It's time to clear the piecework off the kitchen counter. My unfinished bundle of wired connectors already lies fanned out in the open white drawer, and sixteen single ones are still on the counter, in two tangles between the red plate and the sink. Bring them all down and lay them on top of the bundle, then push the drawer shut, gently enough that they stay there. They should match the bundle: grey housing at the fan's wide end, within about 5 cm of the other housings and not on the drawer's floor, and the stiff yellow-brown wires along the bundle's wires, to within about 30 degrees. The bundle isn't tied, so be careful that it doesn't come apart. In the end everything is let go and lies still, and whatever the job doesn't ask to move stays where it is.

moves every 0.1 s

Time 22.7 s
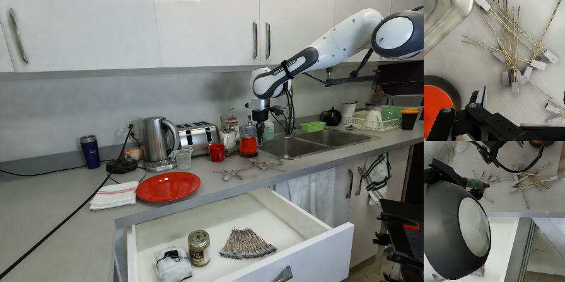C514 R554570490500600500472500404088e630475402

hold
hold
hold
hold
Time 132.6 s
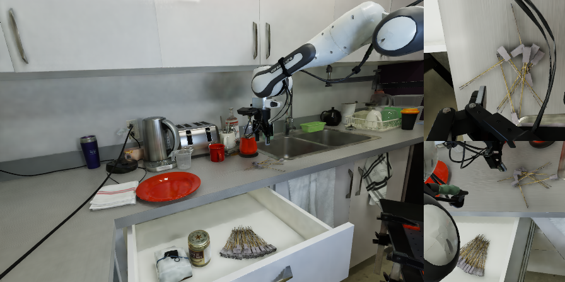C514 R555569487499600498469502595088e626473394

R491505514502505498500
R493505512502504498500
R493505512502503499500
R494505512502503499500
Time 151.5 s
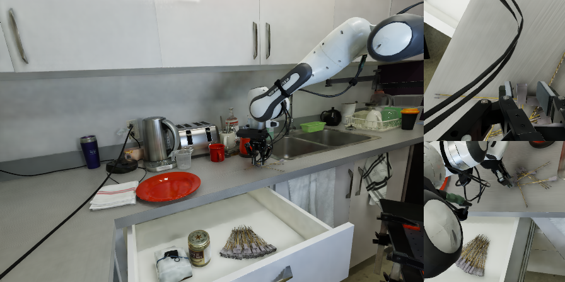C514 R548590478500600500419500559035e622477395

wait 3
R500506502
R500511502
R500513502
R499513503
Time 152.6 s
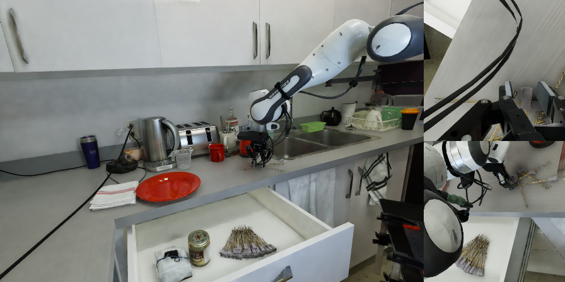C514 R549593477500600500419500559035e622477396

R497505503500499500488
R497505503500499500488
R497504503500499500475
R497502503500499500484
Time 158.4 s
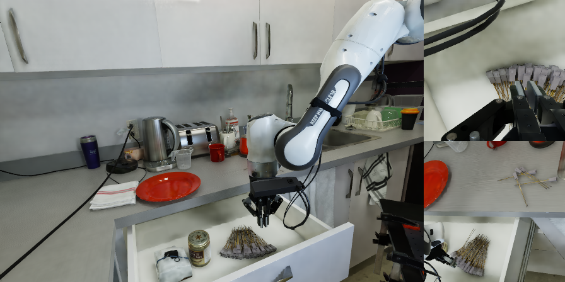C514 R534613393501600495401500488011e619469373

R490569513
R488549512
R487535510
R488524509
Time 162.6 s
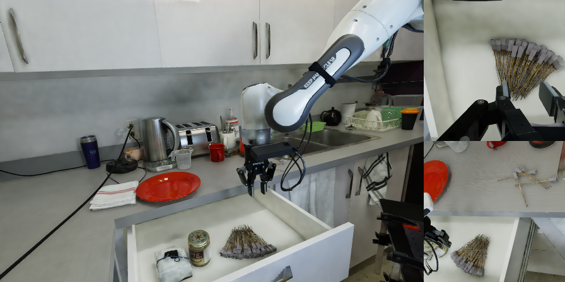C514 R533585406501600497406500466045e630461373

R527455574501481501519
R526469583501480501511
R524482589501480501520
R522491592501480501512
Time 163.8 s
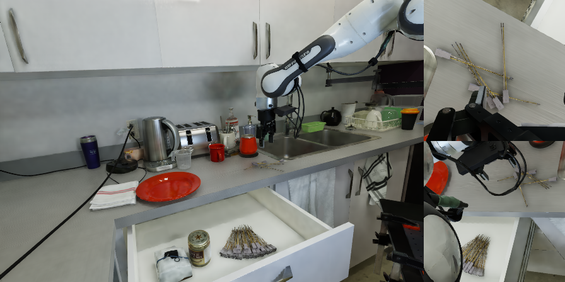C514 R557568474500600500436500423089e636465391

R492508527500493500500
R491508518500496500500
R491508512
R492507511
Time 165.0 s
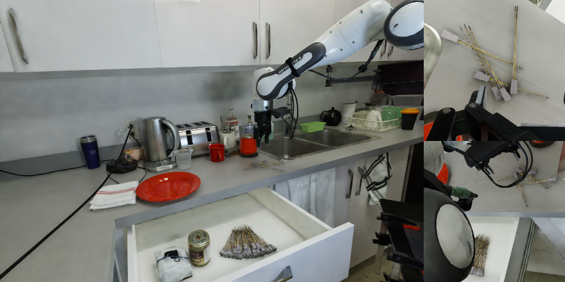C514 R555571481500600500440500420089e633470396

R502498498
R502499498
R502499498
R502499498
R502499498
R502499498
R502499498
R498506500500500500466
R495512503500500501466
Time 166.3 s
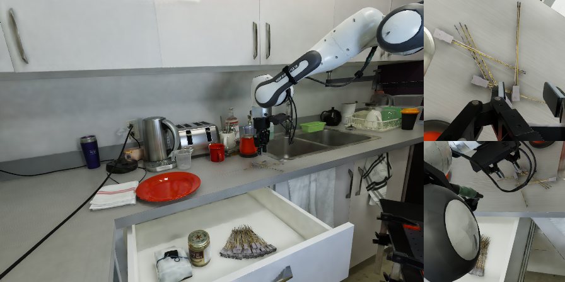C514 R554580481502600498440500420045e630473399

R483544512502500502472
R485531511502500502481
R487517509502500502490
R488508508
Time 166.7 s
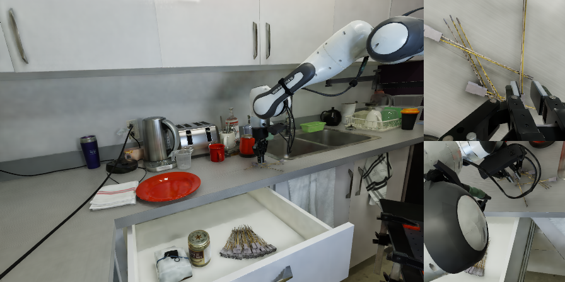C514 R552589482502600498440500420021e627478402

R489504507
R489503507
R490504506
R491505505
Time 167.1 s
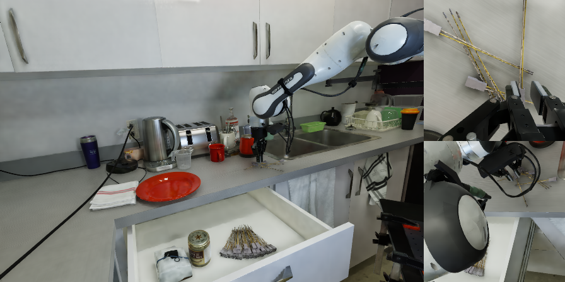C514 R551589483501600499440500420021e627478402

R494505504
R496504502
R498501501
hold
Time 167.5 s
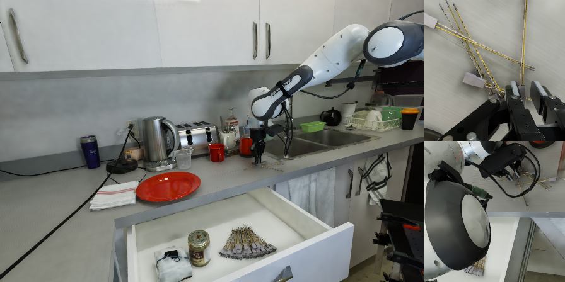C514 R549591484500600500440500420021e626480403

R500498500
R501498499
R502499499
R502499499
R502499499
R502499499
R502499499
R502499499
R503504498
R503509498
R503511498
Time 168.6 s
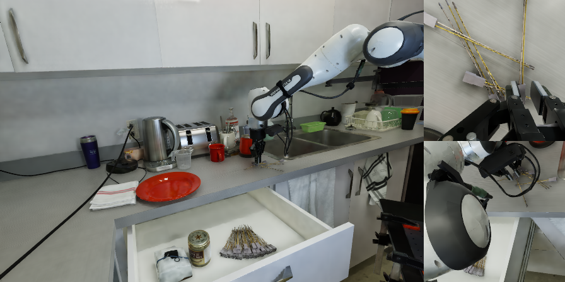C514 R549591484500600500440500420021e626480403

R503512499
R502510500
R501508501
R500505501
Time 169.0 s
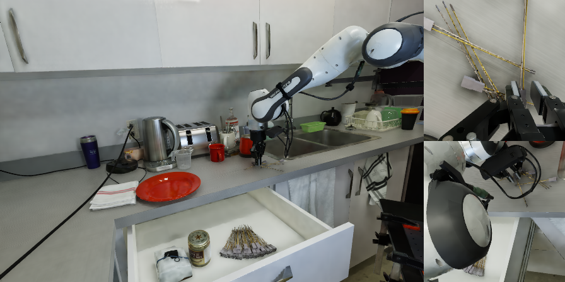C514 R550593484500600499440500420021e625481403

R500504501
R500504501501500500496
R500504501
R500504501501500500487
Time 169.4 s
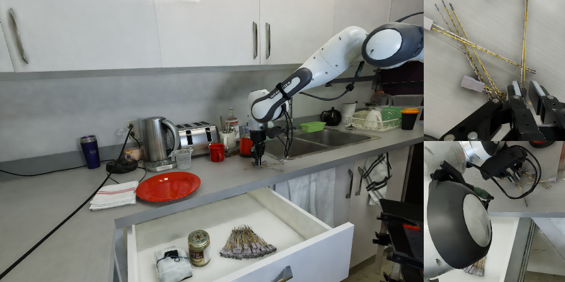C514 R550593484500600500440500420017e625481404

R500503501501500500491
R501501501501500500484
R501501500500500500489
R501497500500500500489
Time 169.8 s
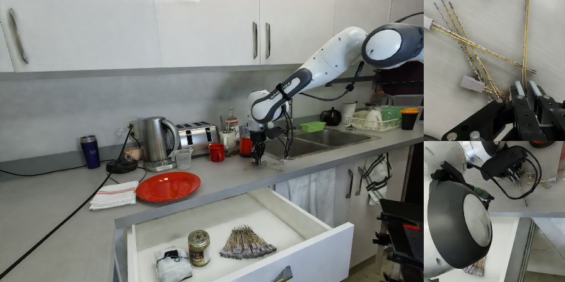C514 R549593484500600500440500420010e625481404

R501494500500500500489
R501485500
R501475500
R501464500
R502456499
R503459497
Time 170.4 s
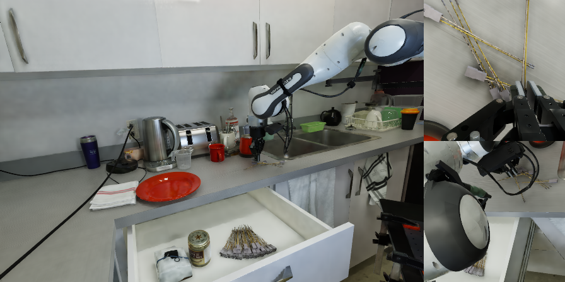C514 R549587485498600501440500420010e626479402

R504465496
R504476496
R504485496
R504491496
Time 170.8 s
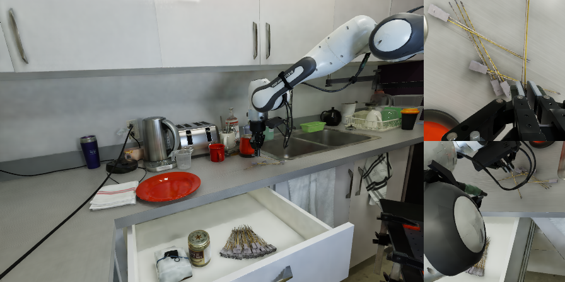C514 R549582485498600502440500420010e628476401

R504492496
R504492497
R503492497
R502492498
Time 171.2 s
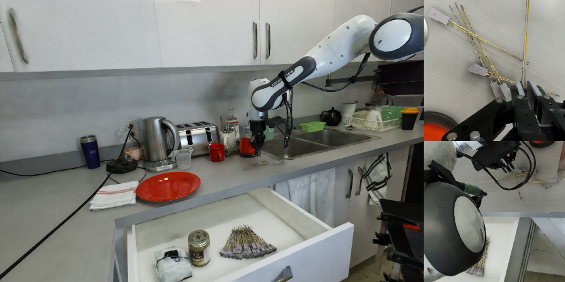C514 R549581484499600501440500420010e628476401

R501493499
R501496499
hold
hold
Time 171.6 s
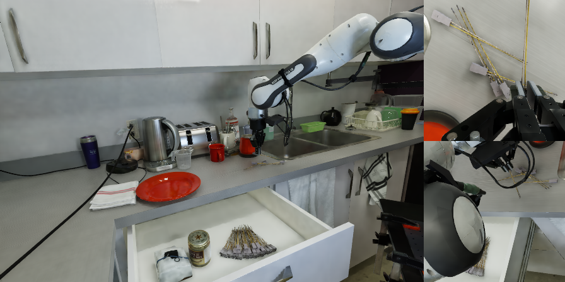C514 R550579484500600500440500420010e628476401

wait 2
R497501491500486500490
R494501483501472500490
R486501460500457500490
R481501441500448500490
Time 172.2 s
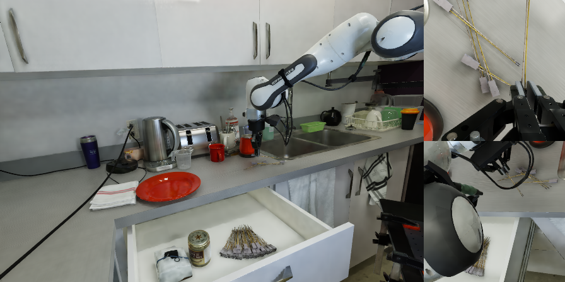C514 R547580479502600500463501407010e628475399

R477500423500441501490
R475499414501437502490
R475498409501434502490
R477498408502433502490
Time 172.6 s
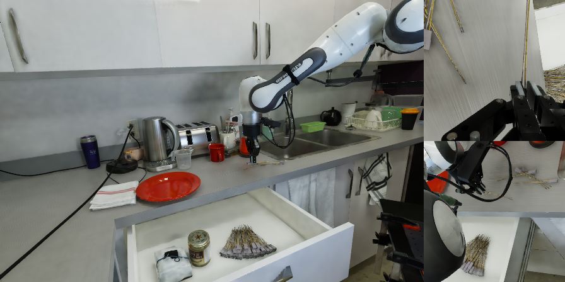C514 R537580454502600499524499403010e629470393

R477499410502432502490
R477500411502432502490
R477501413501434502490
R476501414501436502490
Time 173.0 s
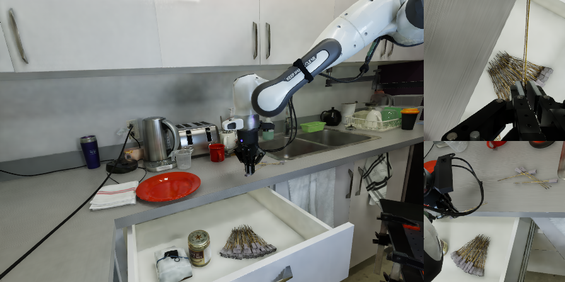C514 R529580426503600501579498439010e629466386

R475508415501441502490
R474514417501444502490
R478537430500459502490
R480557444500472503490
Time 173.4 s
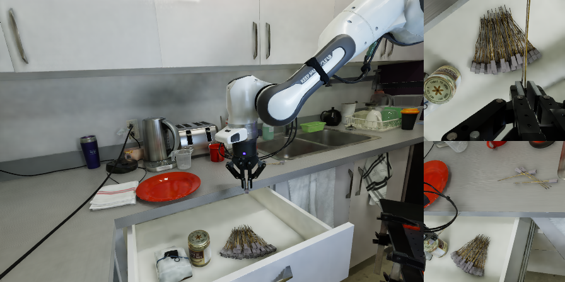C514 R523583401503600504599498485011e626466382

R485580470499484503490
R488596489498491503490
R487596507497496503490
R485591516498499503490
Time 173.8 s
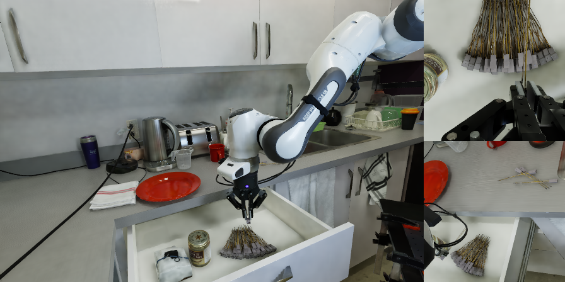C514 R522608398503600504600497495010e617475386

R482575515498500503490
R479562512499500503490
R479544505499500504490
R481533501499500504490
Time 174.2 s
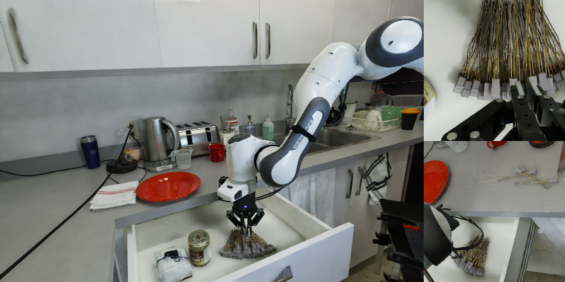C514 R521626402503600502600497495010e610486391

R483523498500500504490
R486517498500500504490
R487513498500500503490
R488512498500500503490
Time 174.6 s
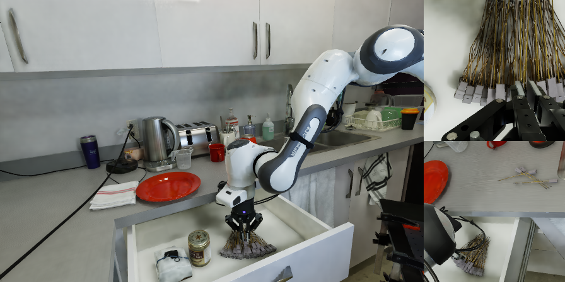C514 R520629402503600503600497495010e608489391

R489510498500500503490
R490508498500500503490
R490507498500500503490
R490506498499500503490
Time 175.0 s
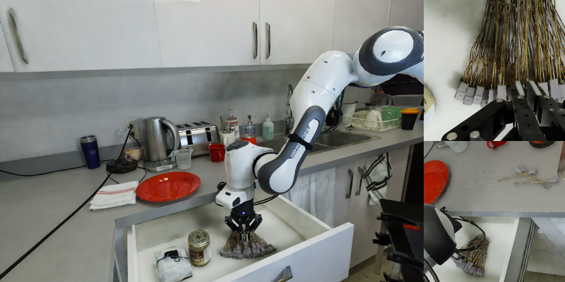C514 R519630402503600503600497495010e608490391

R490506498499500503490
R492506498499500503490
R494505498
R497503499
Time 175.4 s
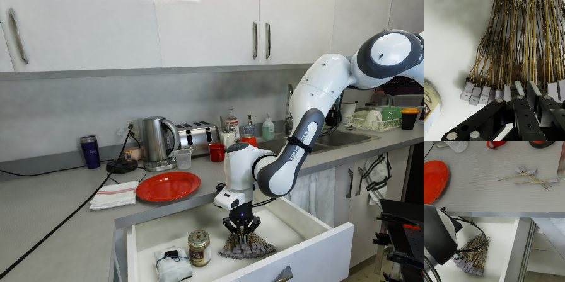C514 R517632401500600502600500495010e607492392

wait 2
R500498500
R501498500
R501499499
R502499499
R502499499
R502499499
R502499499
R502499499
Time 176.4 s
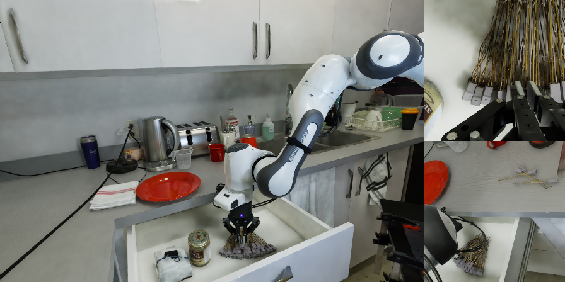C514 R517632402500600502600500495010e607492392

R502498499500500500514
R502498499500500500511
R502497499500500500511
R502495499
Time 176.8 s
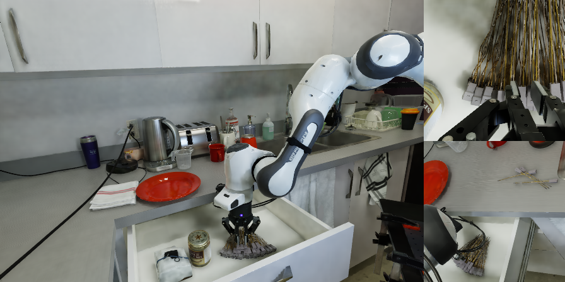C514 R517632401500600502600500495021e607492392

R502486500
R502478500
R502455499500502500500
R505437498500503499500
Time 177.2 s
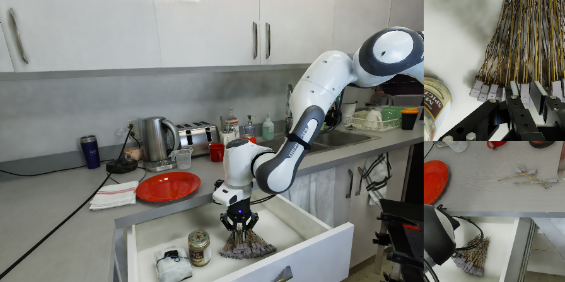C514 R515627402498600503600502495021e608489391

R510418499499508498500
R515406502499512498500
R524404512499516498512
R532407519499518498512
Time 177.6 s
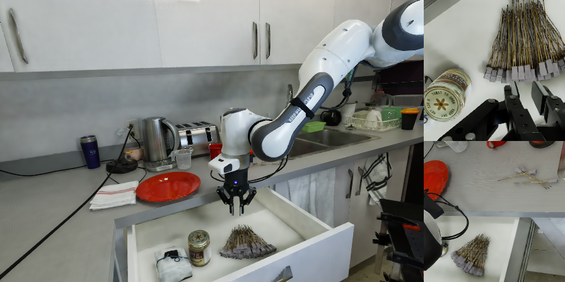C514 R514601404497600503599503484028e617476387

R542419533499520497518
R549429543498521498509
R556446553498522498517
R560460560498523498509
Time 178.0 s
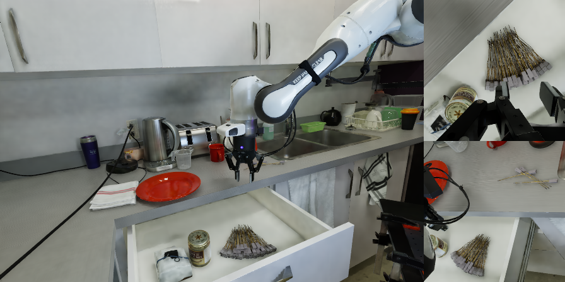C514 R525580419498600503593503464046e629465384

R562475564498523498517
R562484566498524498509
R561490566498524498517
R559492565498524498509
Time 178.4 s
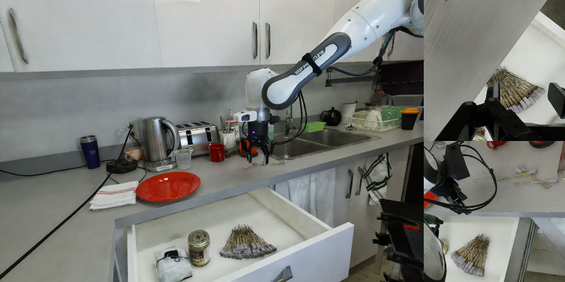C514 R542575442499600503582503443063e637462386

R558493565498524499516
R556492565497523499509
R555492565497523499517
R553490566497522499509
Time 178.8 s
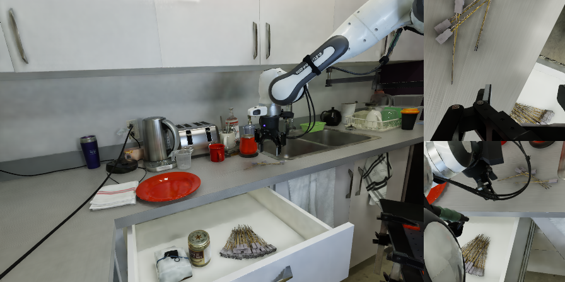C514 R559573464499600503567502426081e642461389

R548490565497522500511
R543492563497521500500
R535495555497520500500
R527499548496519500500
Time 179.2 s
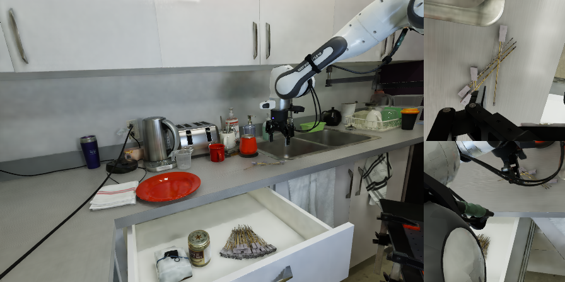C514 R574570483499600503551503414088e645462393

R517501535496515500500
R510502526496511500500
R503502515496507499500
R499502508497504499500
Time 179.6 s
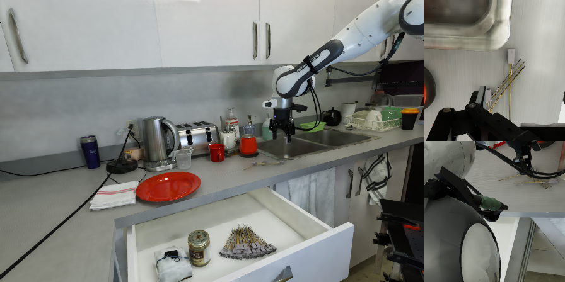C514 R579570491499600503542503409088e645464397

R497502504497502500500
R497502502497502500500
R498502501497502500500
R498501501497502500500
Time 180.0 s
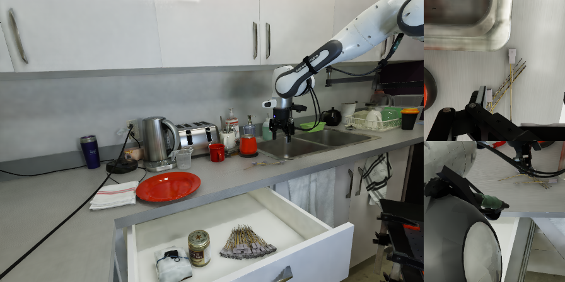C514 R578570491500600502541502409088e645465398

R498501502
R498501502
R499501501
hold
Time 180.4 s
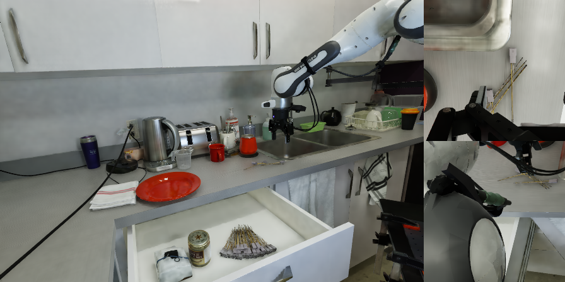C514 R578570491500600500540500408088e644466399

hold
hold
hold
hold
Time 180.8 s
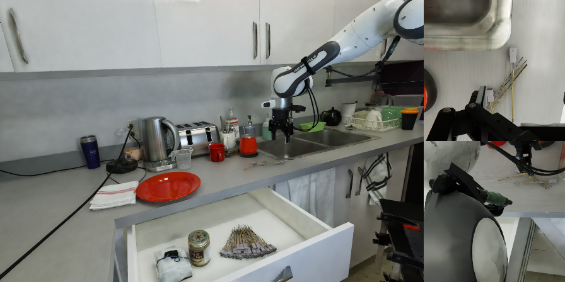C514 R578570491499600500540500408088e644466399

hold
hold
R504507501500499499473
R507514503500499499473
R514532507500498499460
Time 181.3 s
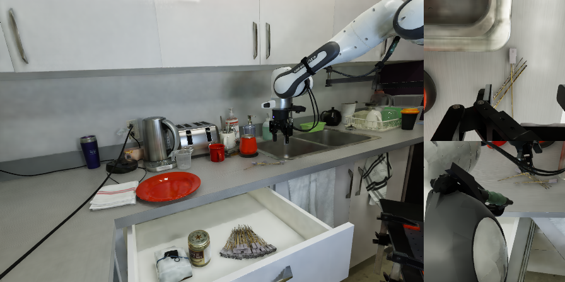C514 R578572491500600499540499408072e644467400

R519548511501498500460
R518556512501497500468
R514557510502496500477
R509544507503496500486
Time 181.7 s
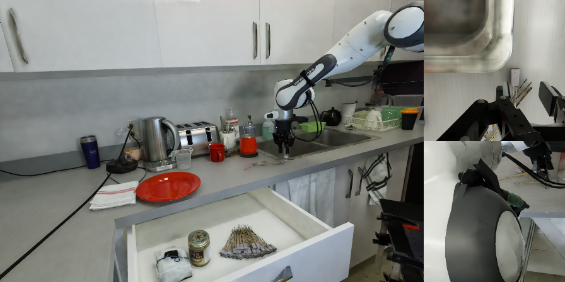C514 R583586493500600497539497408038e644470405

R504531505503496500495
R503517504504496499500
R503507505504496499500
R503503505504496499500
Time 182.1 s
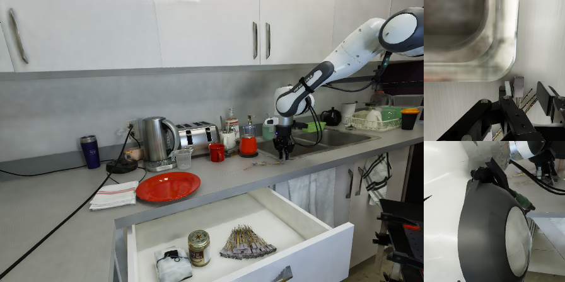C514 R583592494499600497539497408035e643473407

R503502504504496499500
R504502504504496499500
R504502504504496499500
R504502503503497499500
R503502500502498499500
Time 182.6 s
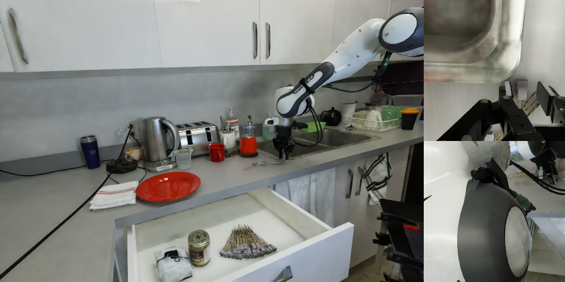C514 R583592495500600499542499409035e643473407

R502501499
hold
R501498499
R501497499
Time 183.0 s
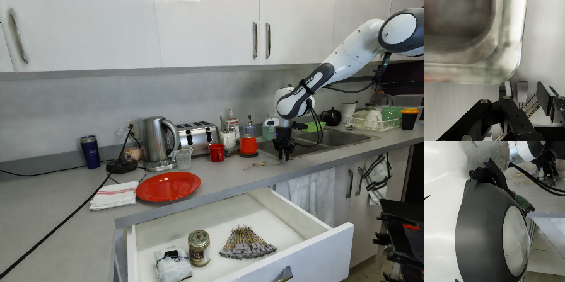C514 R583593495500600500543500410035e643473407

R501497499
R501497499
R501498499
hold
hold
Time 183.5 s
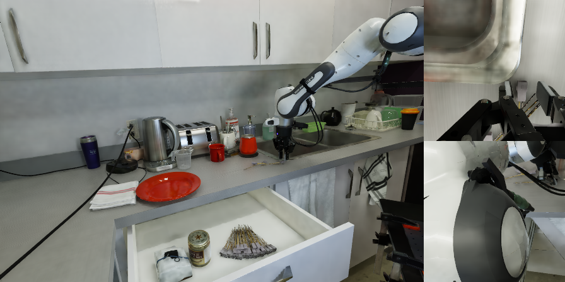C514 R584592495500600500543500410035e643472407

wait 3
R499505499
R498510499
R498512499
R497512501
R497510502
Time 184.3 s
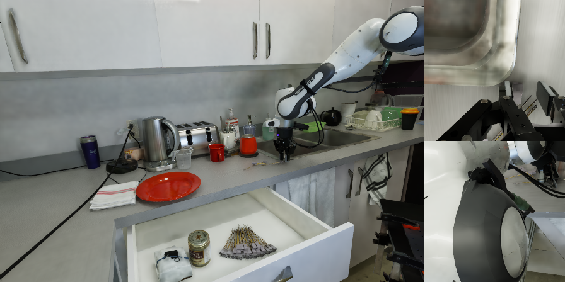C514 R584594493501600499543499410035e643472407

R496509504
R496507504
R496507505
R496507505501500501488
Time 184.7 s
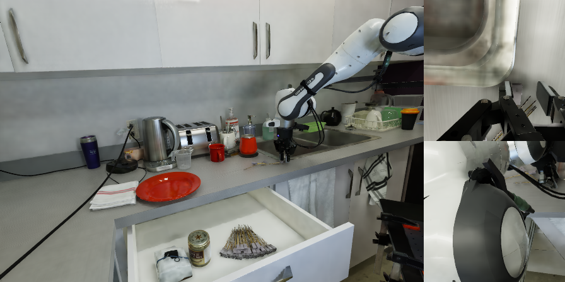C514 R584594493501600500543499410034e643472407

R496507505501500501488
R497506504500500500475
R498505504500500500484
R498502504500500500477
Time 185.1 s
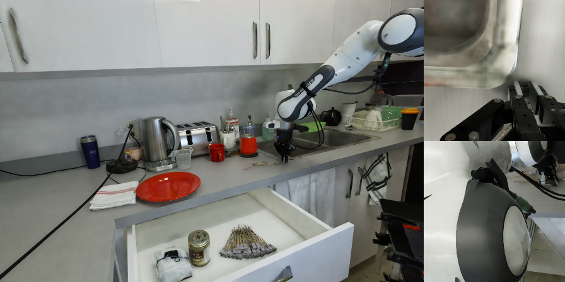C514 R584596494500600500543500410012e642473407

R498500504500500500485
R499496503500500500489
R499492503500500500489
R500482501500500500489
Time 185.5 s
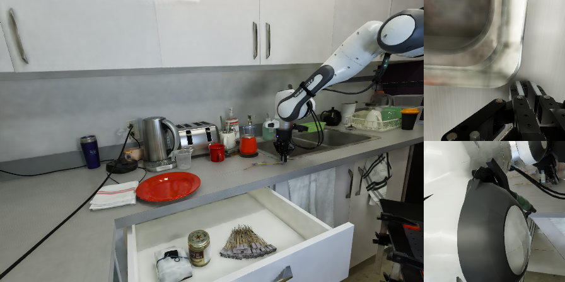C514 R583595495500600501543501410011e642473407

R500473500
R502462498
R503453495
R504456492
